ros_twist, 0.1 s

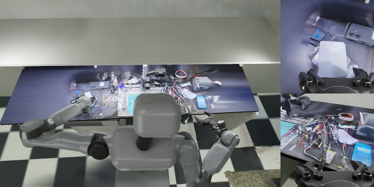R 296 -452 97, 75 31 -58, 39 -92 2, 89. L 451 454 54, 52 23 -82, 42 -91 1, 89. Camera -167 16 1283, 48 0 -87, -1 -100 0

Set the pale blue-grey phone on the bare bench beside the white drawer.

right_twist: {linear: {x: 0.000, y: 0.000, z: 0.000}, angular: {x: 0.00, y: 0.00, z: 0.00}}
right_gripper: {position: 0.089}
left_twist: {linear: {x: 0.091, y: 0.063, z: -0.029}, angular: {x: 0.01, y: -0.03, z: 0.01}}
left_gripper: {position: 0.089}
